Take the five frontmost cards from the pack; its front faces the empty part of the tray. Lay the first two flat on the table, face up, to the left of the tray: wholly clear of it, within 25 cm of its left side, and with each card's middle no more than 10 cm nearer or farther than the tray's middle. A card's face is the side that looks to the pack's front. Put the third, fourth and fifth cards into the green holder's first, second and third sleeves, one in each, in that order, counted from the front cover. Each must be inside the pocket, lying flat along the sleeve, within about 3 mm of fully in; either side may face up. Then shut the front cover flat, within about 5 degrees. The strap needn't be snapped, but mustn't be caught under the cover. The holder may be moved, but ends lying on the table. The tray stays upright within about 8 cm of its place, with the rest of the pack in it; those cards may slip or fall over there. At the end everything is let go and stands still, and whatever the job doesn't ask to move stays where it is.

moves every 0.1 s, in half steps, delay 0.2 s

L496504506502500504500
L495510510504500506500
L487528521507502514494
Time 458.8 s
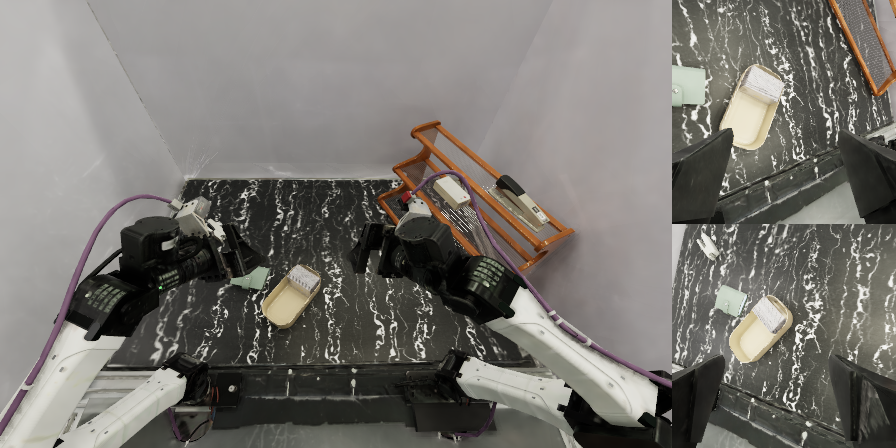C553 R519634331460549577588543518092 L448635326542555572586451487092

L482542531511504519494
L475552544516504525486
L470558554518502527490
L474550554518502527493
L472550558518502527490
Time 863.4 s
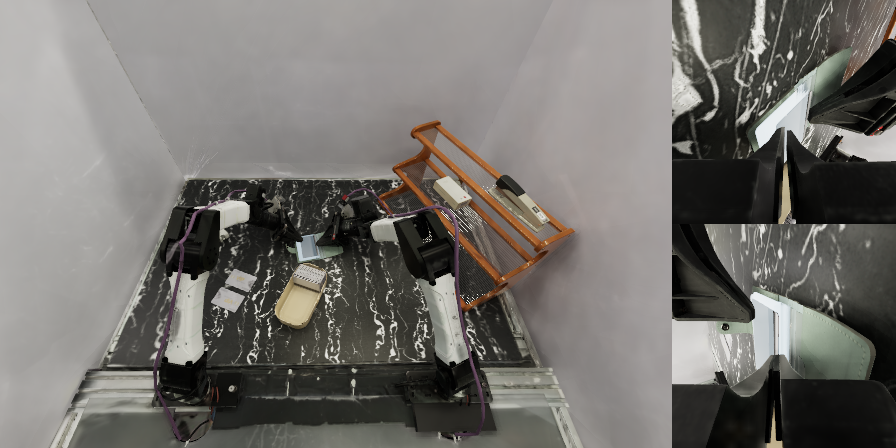C553 R485705386417549526553584509000 L467701387574566515564425515000

hold
hold
hold
hold
hold
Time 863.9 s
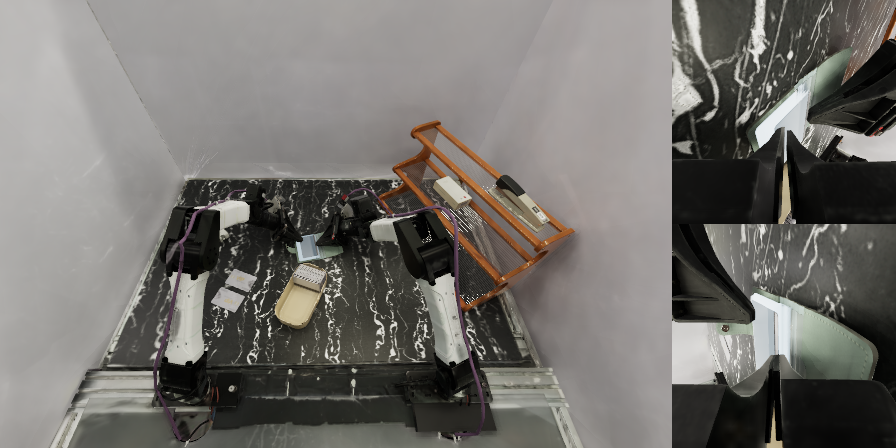C553 R485705386417550526553584509000 L467701387574566515564425515000

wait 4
R506498500
R514494499500500498500 L500500504
R512482497 L500500502
R508472495
R502470494500500500500 L498492500
R497470492 L498484498498498504500
R497470492 L498468498
R497470492 L498454498
R499470492 L498444500
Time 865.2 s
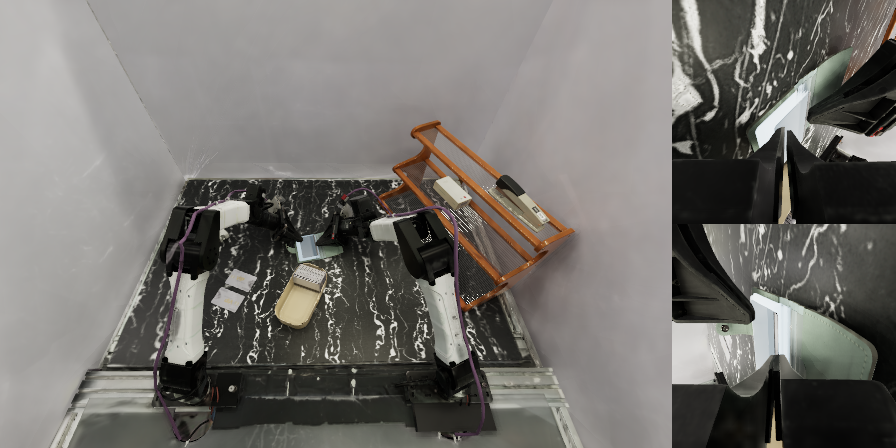C553 R485705386417550526554584509000 L467701387574566515564425515000

R499470492 L500434502
R499470492 L502434504504500502500
R499470492 L505434508508502497500
R499470492 L494436506512504495500
R499472492 L484436505514504495500
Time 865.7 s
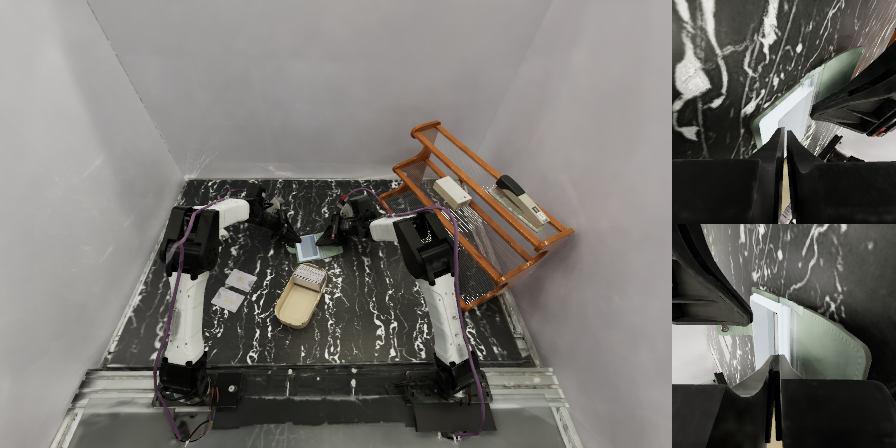C553 R485705386418551526554584509000 L466701386571570512567428519000

R500472494 L470436504514504493500
R502474498502498506500 L462438503512504493500
R506474506504500506500 L466438506511502491500
R511482511502502506500 L475438514513500487500
R513490515 L492432523517500483500
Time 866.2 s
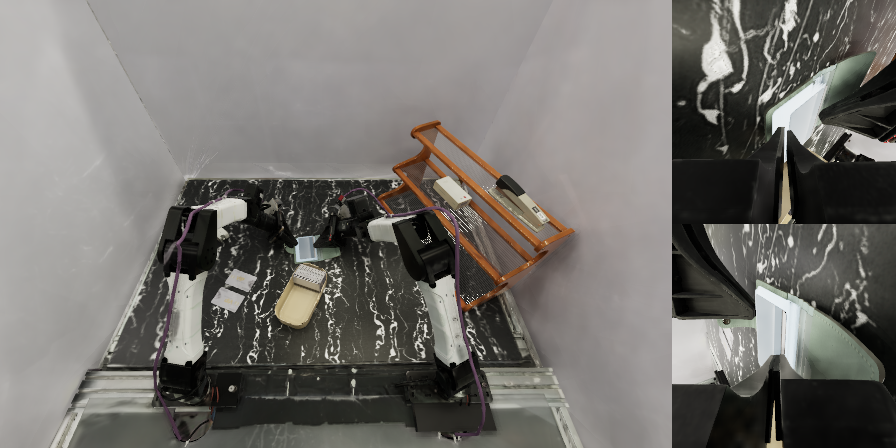C553 R483703383418552524555583509000 L462703383568573510571432518000

R511496515 L504434526519502481500
R509498513 L506442526519502481500
R509500513 L506446526519500481500
R507500512 L506448526517500481500
R504502506 L506452526517500483500
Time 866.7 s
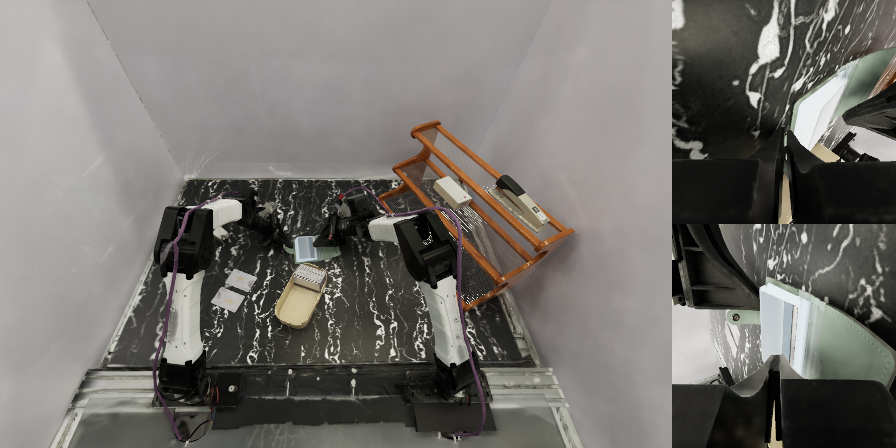C553 R483701383417550524553584509000 L458704382567574509571433520000

L506458526515500485500
R500504500 L506464526515500487500
L506468524515500487500
L506468524515500487500
L506468524513500487500
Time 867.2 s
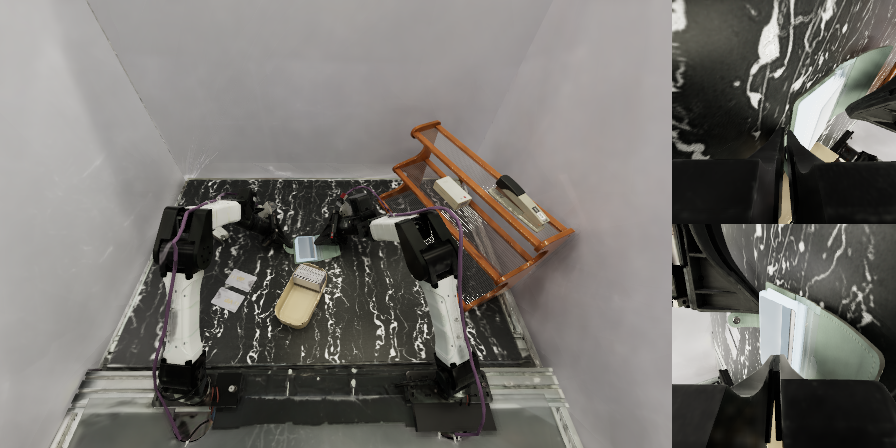C553 R484701385417549525553584510000 L458704382569572510569431519000

L506468524513500489500
L506468524513500491500
L506468524513500491500
L506468524513500491500
L506468524513500491500
L504470524513500491500
L503470520511500491500
L505472514507500491500
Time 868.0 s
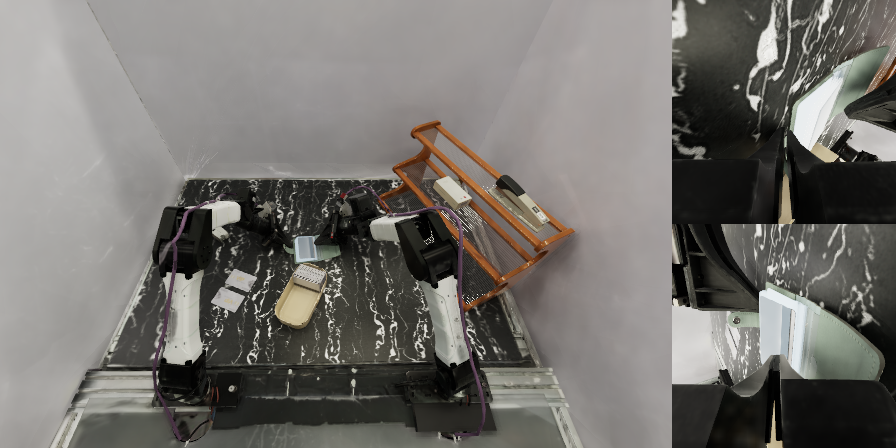C553 R484701385417549525553584510000 L458704383570571512569429518000

L507472508503500492500
L508474503501502492500
L508474501499502492500
L508476501500502494500
L506478502
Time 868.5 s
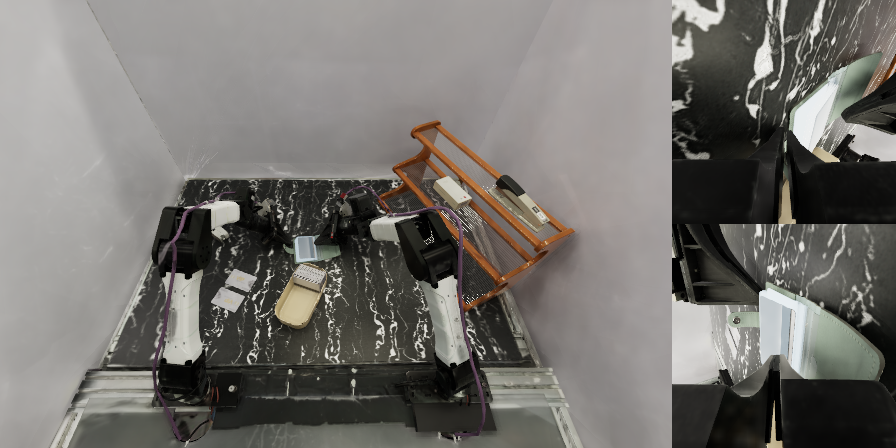C553 R484701385417549525553584510000 L458704385571569514568428515000

L504482502
L502486500
L502490498
L500494500
L500494500
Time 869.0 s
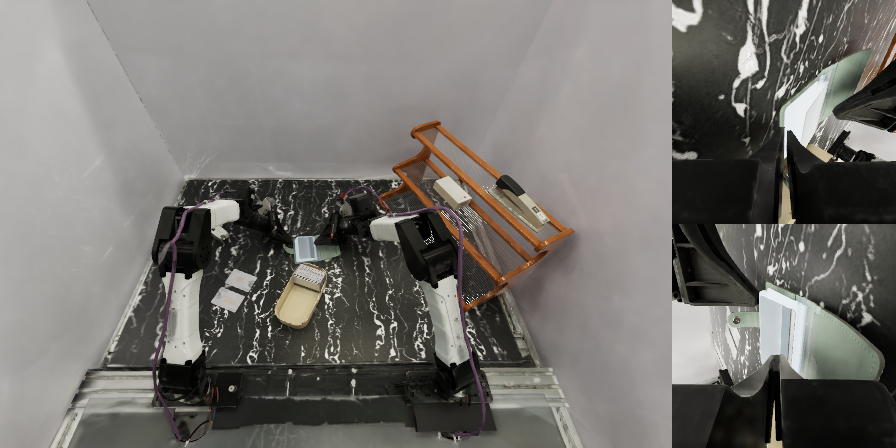C553 R484701385417549525553584510000 L458702385572568513566427515000

L500494502
L500494502
L500494502
L500494502
L500496502
hold
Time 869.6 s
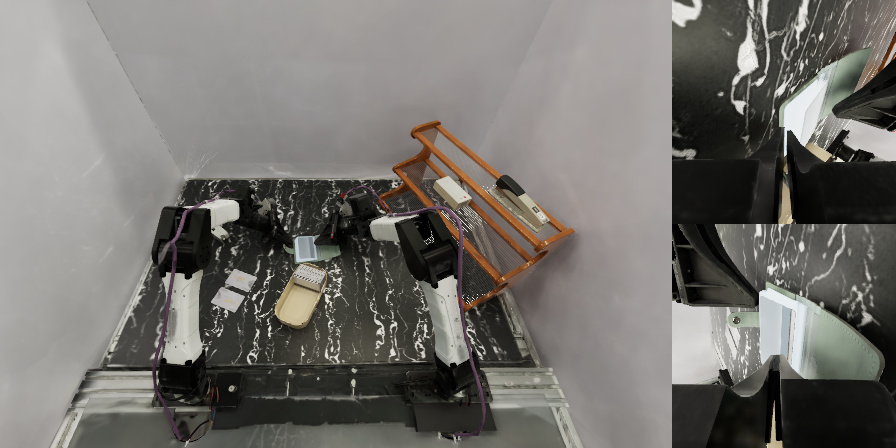C553 R484701384417549525553584509000 L458702385572568513566427515000

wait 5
R498506502502506500500 L504506496500508500500
R498508506504514500500 L509508489500516500500
R498514502504514500500 L510508493500514500500
R502520496502514500500 L509516491498512500500
R501516492502510500500 L505528486494508500500
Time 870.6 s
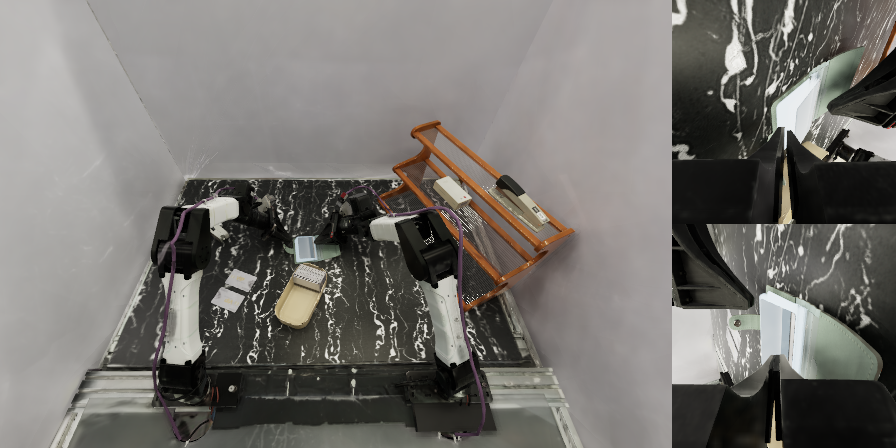C553 R484701385418549527553584508000 L458699386572568514567426512000

R499512490502506500500 L503532484492506499500
R497510492 L503532486492506499500
R497510492 L505532486492506499500
R497514490 L507532485492506499500
R497516490 L507534487494506498500
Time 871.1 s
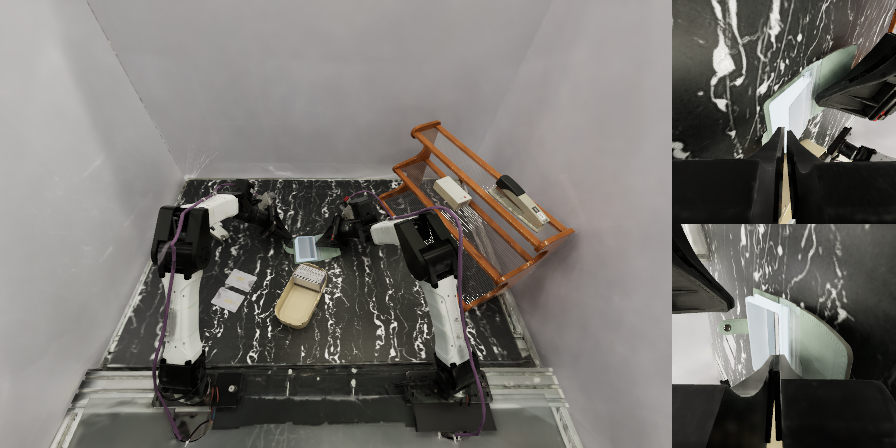C553 R485704385419550531554584504000 L458697387572568513567426510000

R497516490 L503532488494504498500
R497514490 L501526490494502500500
R497516488 L502514494
R497516488 L502504496
R497514490
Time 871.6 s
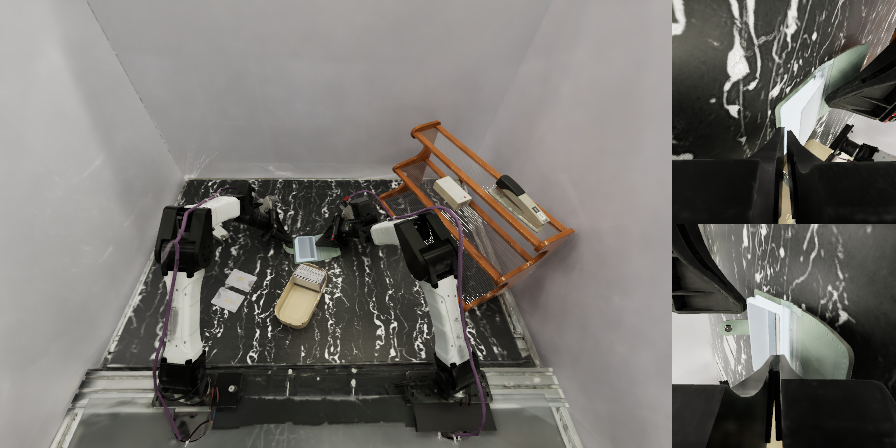C553 R485704385419549531553584505000 L459701386573568511567426511000

R496506494
hold
hold
hold
hold
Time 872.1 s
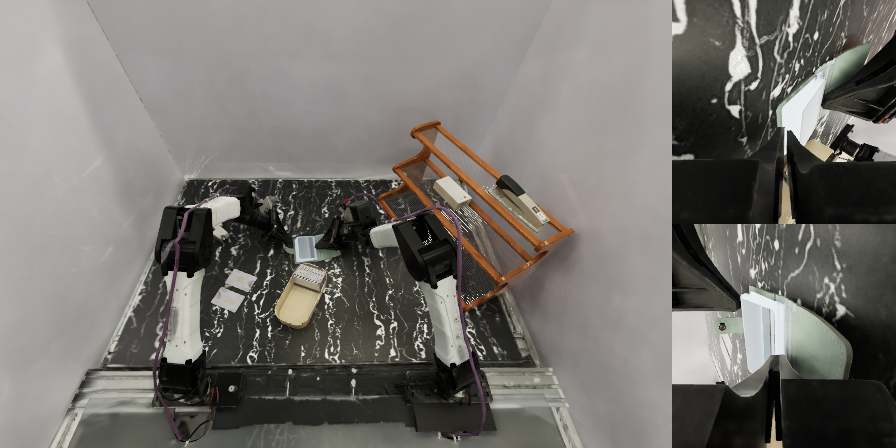C553 R485705384419550532554584506000 L459701385573568510567427511000

hold
hold
hold
hold
hold
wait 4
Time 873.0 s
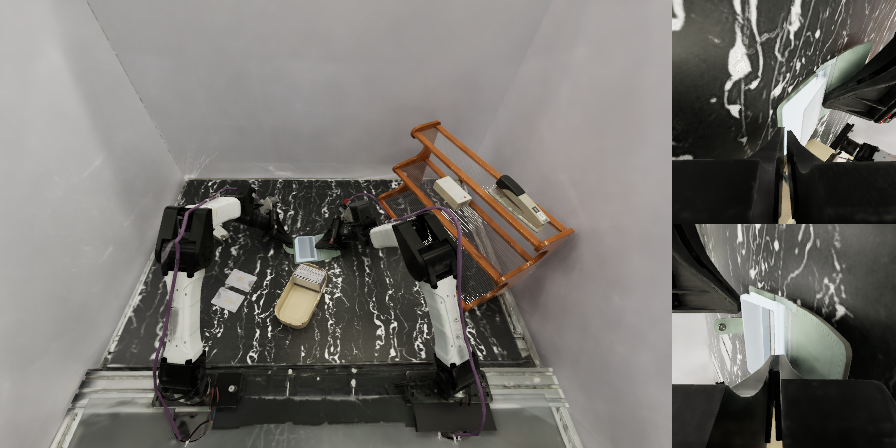C553 R485705384419550532554584506000 L459702385573568510567427511000

R504494500
R508488499496500498500
R504482498
R498476498498498500500
R492472501
R488468501504498502500
R488472501
R488476501
R490480503
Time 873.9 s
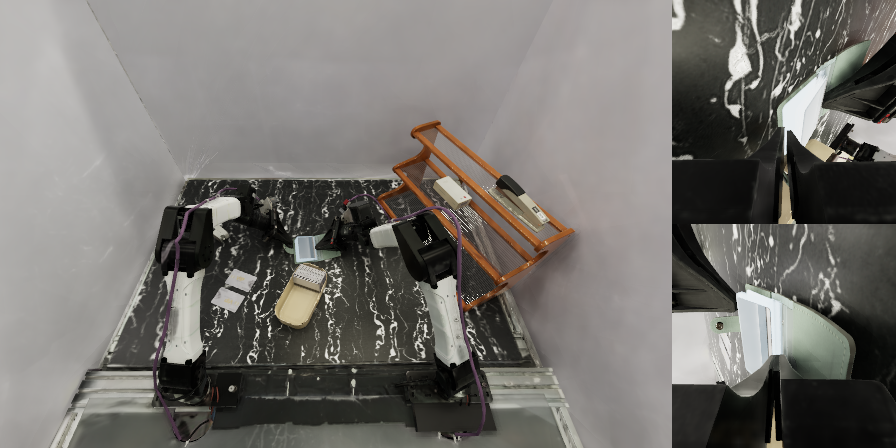C553 R485706383420551531554584504000 L459702385573568510567427511000

R492484505
R494488504
R494492504
R494492504
R494492504
R494492504
R494492504
R494492504
R494492504
R496494504
